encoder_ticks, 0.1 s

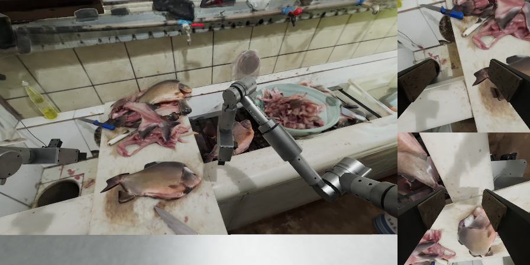R joints 143 -103 -102 -77 26 117 138, 482 -93 127, 0 0 -100, -100 5 0, 54. L joints 95 112 -87 -136 8 94 -12, 434 456 197, 55 3 -83, 3 -100 -2, 78. Torso joints 369. Base. Camera 86 0 716, 67 0 -75, 0 -100 0
3679,876,892,1169,2338,3376,3613,54,3124,3321,1060,506,2135,3115,1913,78,369,0,0,2048

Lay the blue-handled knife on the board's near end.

3679,876,892,1169,2338,3376,3613,54,3124,3321,1060,506,2135,3115,1913,78,369,0,0,2043
